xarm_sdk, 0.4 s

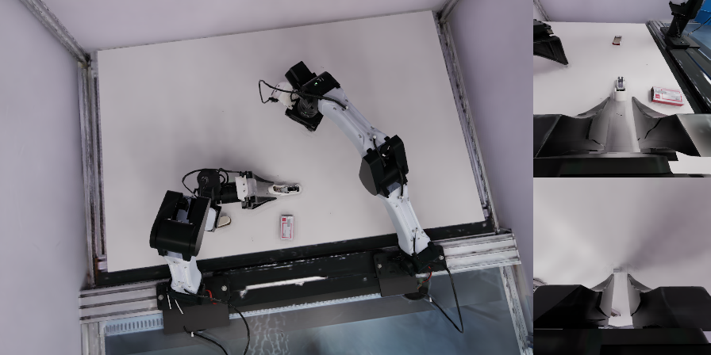R 442 -95 28, 7 10 -99, 82 -57 0, 24. L 252 56 47, 0 -100 -9, -100 0 2, 37. Camera 61 96 1163, 20 -3 -98, -14 -99 0
right.set_servo_cartesian([442.1, -94.7, 27.8, 179.8, -7.2, 55.4])
right.set_gripper_position(216)
left.set_servo_cartesian([252.0, 55.9, 47.2, 166.3, -84.7, -76.4])
left.set_gripper_position(337)

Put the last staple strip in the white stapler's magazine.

right.set_servo_cartesian([443.0, -86.9, 28.5, 180.4, -8.1, 55.9])
right.set_gripper_position(205)
left.set_servo_cartesian([252.0, 55.9, 47.3, 167.4, -84.7, -77.4])
left.set_gripper_position(343)
